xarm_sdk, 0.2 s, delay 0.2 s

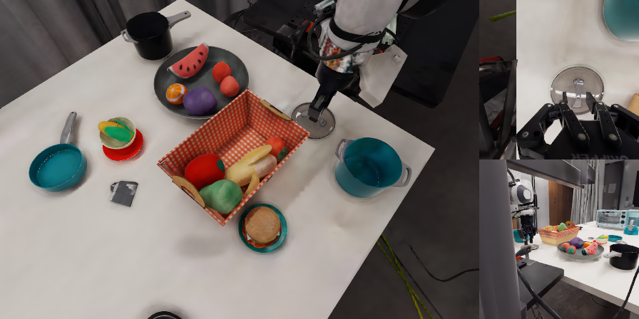R 382 56 36, -1 -1 -100, 100 2 -1, 40. Camera 811 119 550, -37 -26 -89, -56 83 0
arm.set_servo_cartesian([381.5, 55.7, 36.2, -179.5, 0.7, 90.9])
arm.set_gripper_position(389)

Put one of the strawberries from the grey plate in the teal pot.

arm.set_servo_cartesian([374.1, 48.6, 106.3, -179.7, 0.4, 91.0])
arm.set_gripper_position(419)
